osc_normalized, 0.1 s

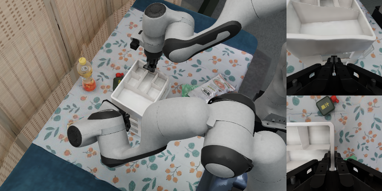R 528 -106 237, 0 0 -100, -12 -99 0, 8. L 554 119 172, -19 -68 -71, -97 25 2, 1. Camera 264 610 1327, 20 -46 -87, -92 -39 0

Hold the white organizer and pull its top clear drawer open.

[-0.002, 0.002, 0.000, 0.000, 0.000, 0.000, 1.00, -0.045, 0.015, 0.000, 0.000, 0.000, 0.000, 1.00]
